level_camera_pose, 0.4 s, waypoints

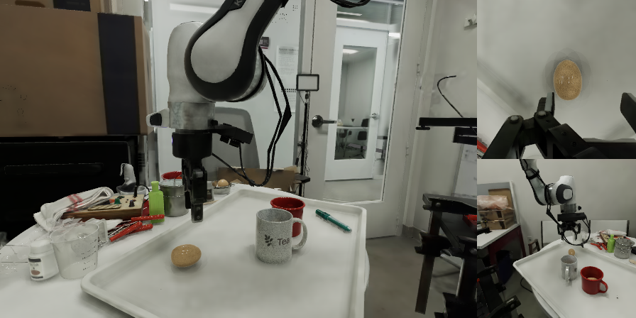R -88 200 487, 0 100 0, 35 0 -94, 70. Camera 326, 0 18 98, 100 -1 0
R478550372500600500535500406070

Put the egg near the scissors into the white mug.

R474558374500600500540500408069
